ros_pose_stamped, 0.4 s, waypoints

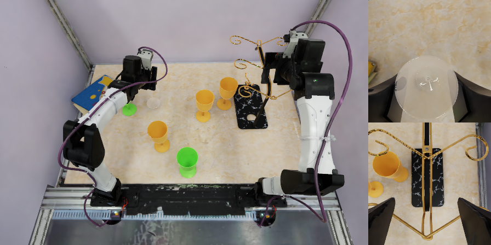R 364 -322 356, 83 0 -55, 0 -100 0, 86. L 480 170 195, 81 -21 -54, -27 -96 -3, 55. Camera -162 -15 954, 48 3 -87, 1 -100 -3
right_pose: {position: {x: 0.3641, y: -0.3219, z: 0.3556}, orientation: {x: -0.882, y: 0.000, z: -0.472, w: 0.001}}
right_gripper: {position: 0.0856}
left_pose: {position: {x: 0.4799, y: 0.1698, z: 0.1946}, orientation: {x: 0.868, y: -0.126, z: 0.477, w: 0.054}}
left_gripper: {position: 0.0546}

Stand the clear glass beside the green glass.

right_pose: {position: {x: 0.3641, y: -0.3219, z: 0.3555}, orientation: {x: -0.882, y: -0.001, z: -0.472, w: 0.001}}
right_gripper: {position: 0.0868}
left_pose: {position: {x: 0.3620, y: 0.2735, z: 0.2045}, orientation: {x: 0.870, y: -0.027, z: 0.493, w: 0.012}}
left_gripper: {position: 0.0436}
